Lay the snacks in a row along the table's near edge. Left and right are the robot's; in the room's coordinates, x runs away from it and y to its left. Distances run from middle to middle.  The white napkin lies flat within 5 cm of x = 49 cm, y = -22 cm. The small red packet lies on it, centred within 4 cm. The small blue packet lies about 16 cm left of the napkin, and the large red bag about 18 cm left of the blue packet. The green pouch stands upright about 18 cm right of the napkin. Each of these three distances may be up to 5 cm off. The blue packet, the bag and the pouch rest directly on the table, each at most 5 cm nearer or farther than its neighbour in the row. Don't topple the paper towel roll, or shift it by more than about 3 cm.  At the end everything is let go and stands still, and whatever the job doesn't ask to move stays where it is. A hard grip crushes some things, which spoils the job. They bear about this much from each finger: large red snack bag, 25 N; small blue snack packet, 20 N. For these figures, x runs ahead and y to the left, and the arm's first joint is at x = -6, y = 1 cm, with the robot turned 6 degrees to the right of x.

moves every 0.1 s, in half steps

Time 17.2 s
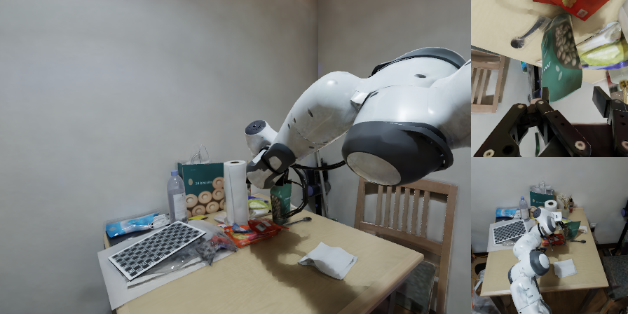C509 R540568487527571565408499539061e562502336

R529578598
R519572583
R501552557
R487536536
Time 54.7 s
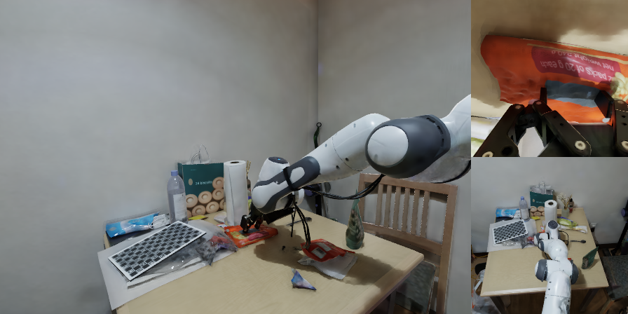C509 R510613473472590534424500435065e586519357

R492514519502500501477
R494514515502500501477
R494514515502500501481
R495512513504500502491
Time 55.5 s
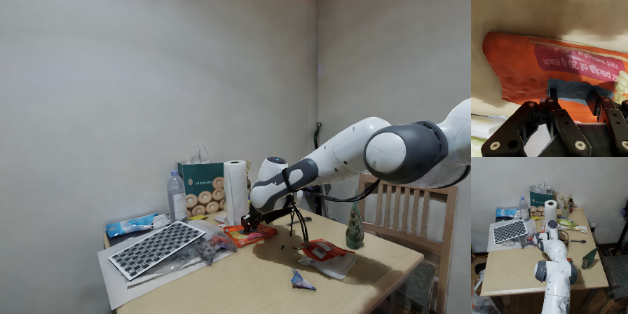C509 R509614475472590534424501436042e585521357

R505468498
R512448491
R524420477
R536398463
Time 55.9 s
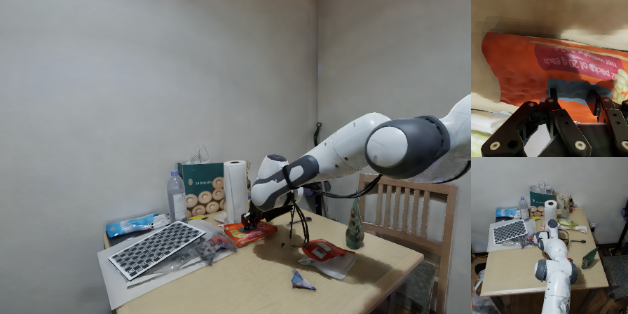C509 R510610475472589535424501435042e586517357

R538402459
R536414458
R526444460
R517470464
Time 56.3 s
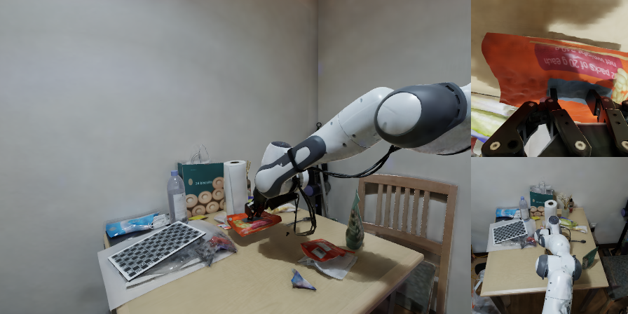C509 R514599472473590535423502436042e589504356

R511484472
R506488480
R503486486
R502484488
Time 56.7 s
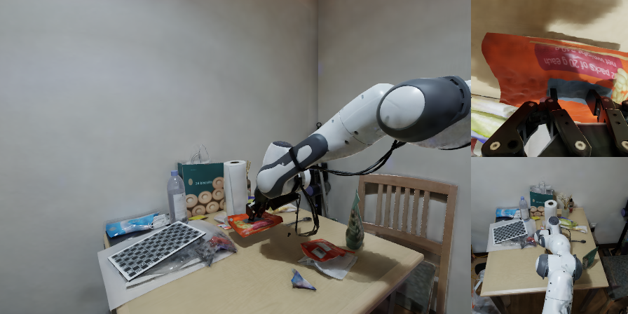C509 R514599471473589535423502436042e590502355

R502486488
R501494485
R500502487
R499506490
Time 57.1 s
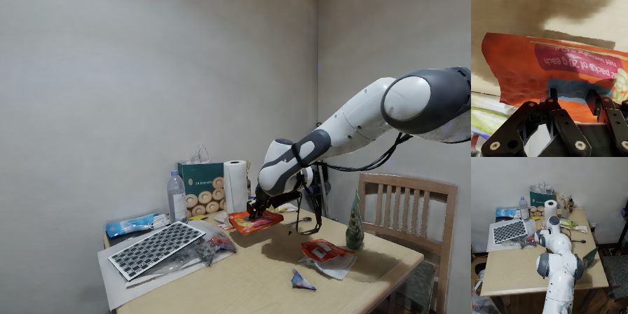C509 R515597469472589535424501436042e591499355

R497506496
R497504501
R498502504
R497500505
R497500505
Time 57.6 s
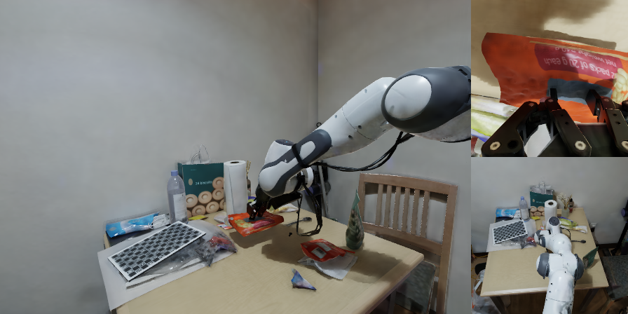C509 R515598469471589535424501436042e591499355

R497500505
R497500505
R497500505
R497500505
R497500505
R497500505
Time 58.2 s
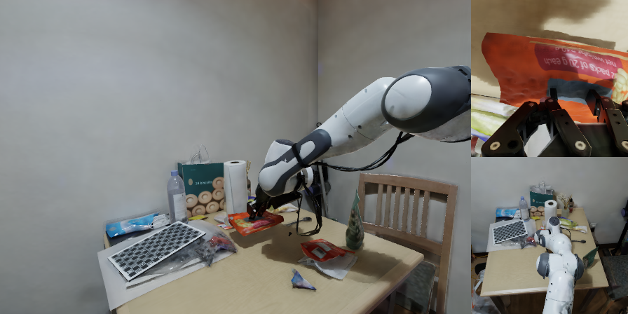C509 R515597469471589535423500436042e591499355

R498502504
R499504502
R499506502
R499504502
R499504502
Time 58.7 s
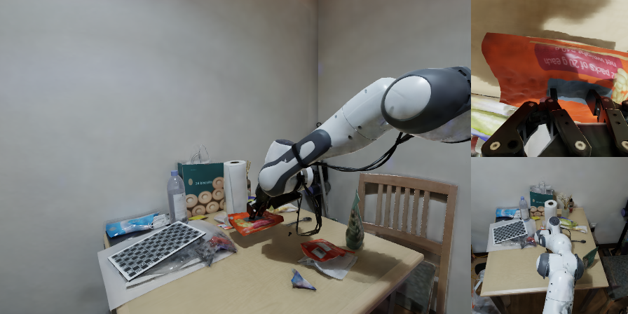C509 R515597469471589535423500436042e591499355

hold
hold
hold
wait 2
R502498476
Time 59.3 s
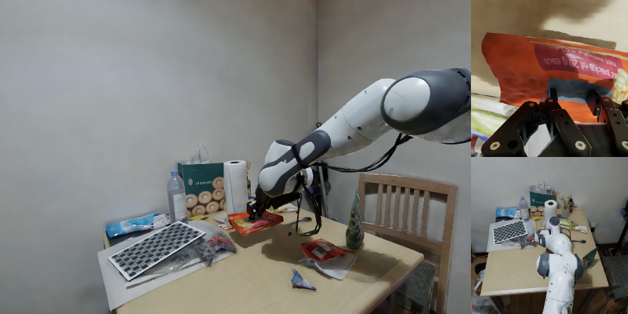C509 R515598469471589535424501435042e591499355

R507496454
R515494401
R526488355
R530482314
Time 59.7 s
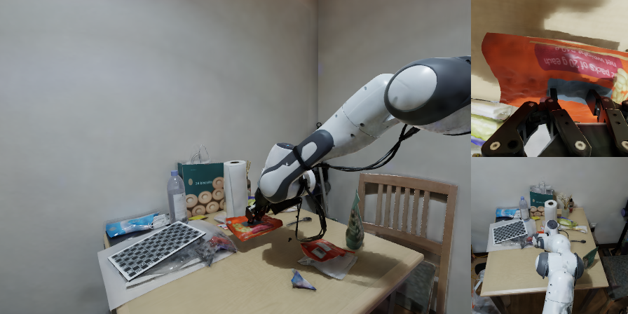C509 R512599460469588535425500434042e591493352

R537478293
R538480282496504495500
R538482282498502495500
R532486285
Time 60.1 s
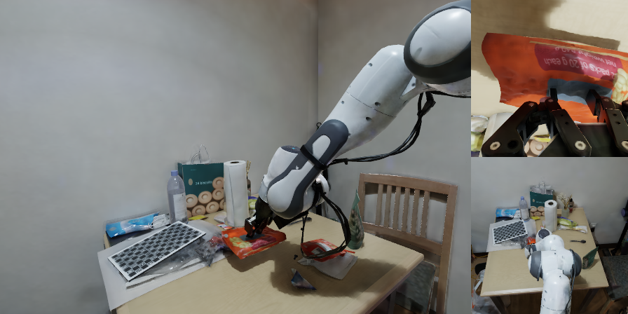C509 R510599433468589533426499432042e589478342

R525488289
R519490292500502496500
R513488295
R511488302500502500500
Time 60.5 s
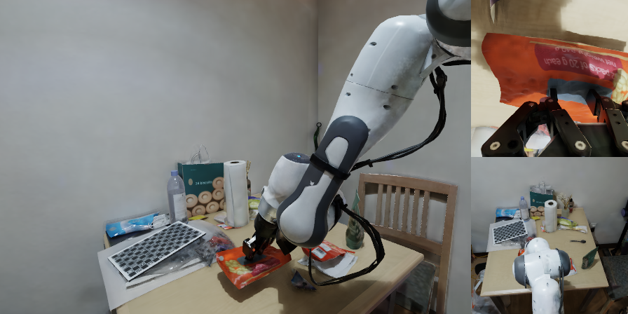C509 R508601404469590532428500431042e582468327

R510488308502502501500
R513502328
R515514347499504502500
R515536383
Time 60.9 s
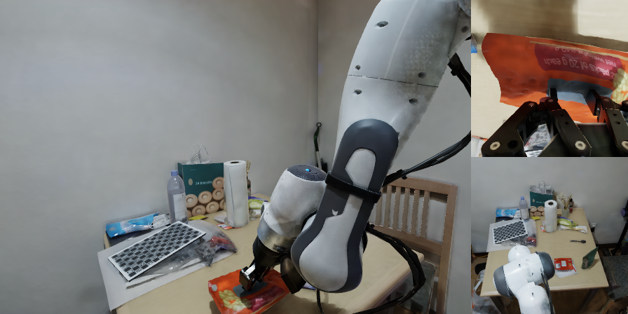C509 R505604379469590532429501429042e574465313

R518552416498506504500
R521548452501506503500
R522542476501506503500
R517528489501506503500
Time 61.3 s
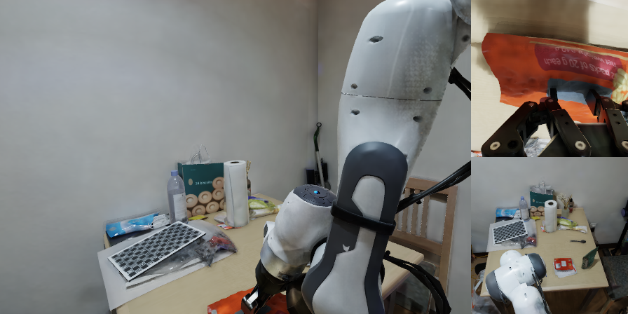C509 R506612370470590532429501429042e569467309

R515514492501506503500
R512504495501506503500
R511502492501506503500
R511504492500506504523
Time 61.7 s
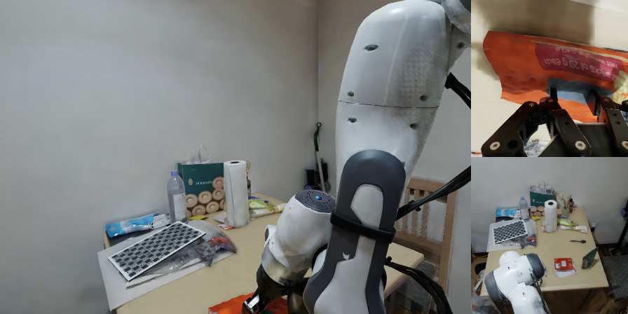C509 R506613370470590532429501430043e567469309

R512504491500504504523
R511504492498504504519
R514502491499506502509
R511500492
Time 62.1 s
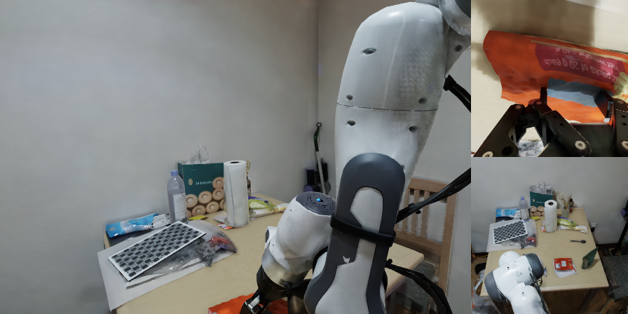C509 R506614370469589533429501430064e567469309

R511500492
R513500493
R514500494
R512500495
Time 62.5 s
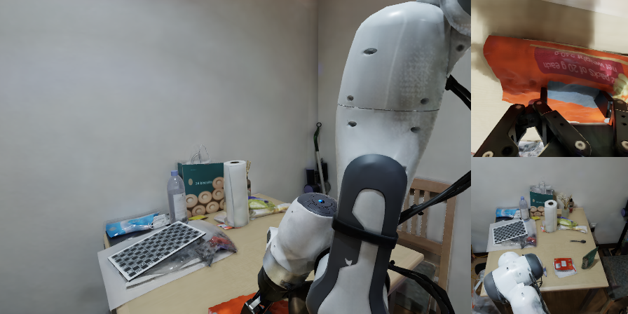C509 R507614369469589533427501431064e566469309

R506498497
R502498496
R501496498
hold
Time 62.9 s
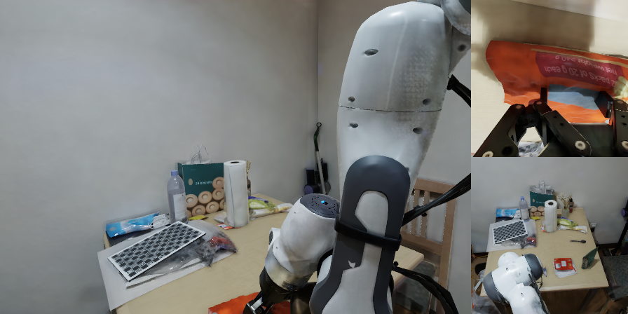C509 R507614369469589533427500432064e567469308

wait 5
R501472498
R505446496
R515410506486500488525
R529382513471502473525
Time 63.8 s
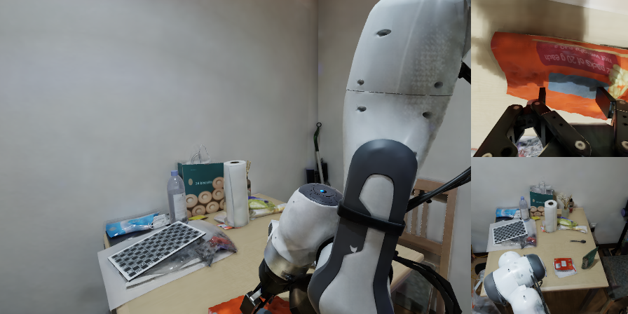C509 R508608369472591531426500433072e572464307

R536370526461502463521
R536364542457500461511
R529392538467498469500
R514432524471498478500
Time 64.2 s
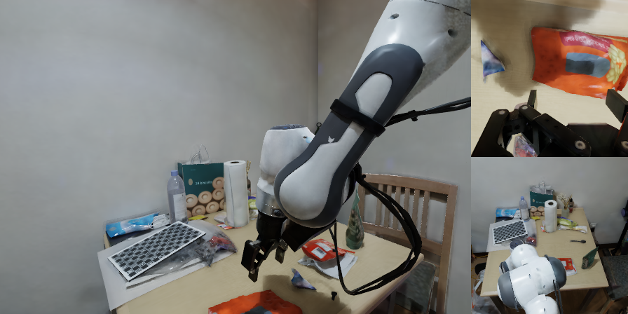C509 R514589375489598515424501435088e589454306

R500476504480496487500
R491504495486496492500
R487512495491496495500
R488514498492498498500
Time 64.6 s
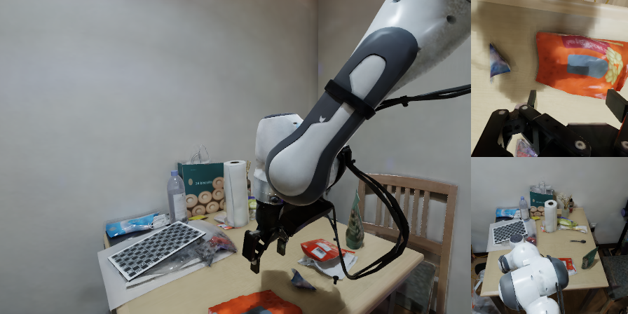C509 R515586375493599510424502435088e591453306

R486512501494498499500
R487510502494498499500
R488508505
R491506504
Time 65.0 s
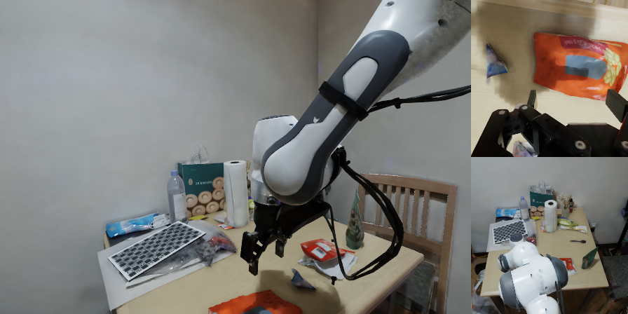C509 R514587375493599508425500434088e590454307

R494504503
hold
hold
hold
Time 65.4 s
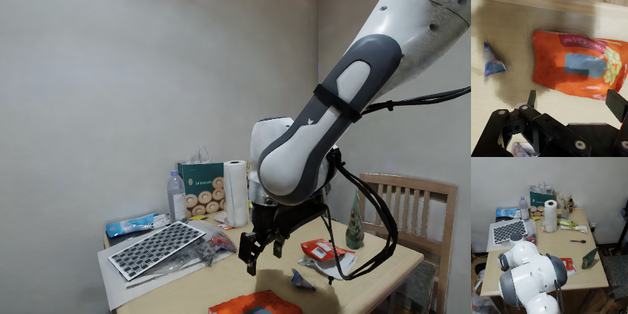C509 R513588375493600507425500434088e589454308

R504498497
R504498497
R504498497
R504498497
R504498497
R504498497
R504498497
R504498497
R504498497
R504498497
R504498497
R503496499
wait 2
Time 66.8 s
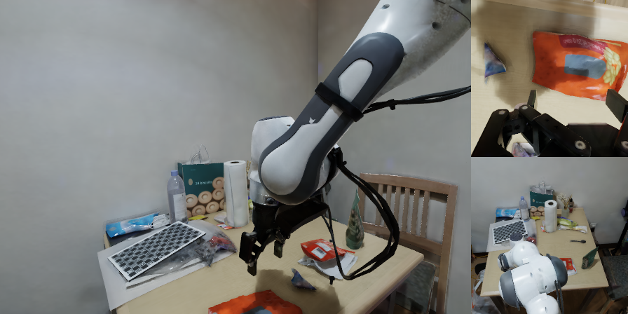C509 R513587375493599508425500434088e589454308

hold
hold
hold
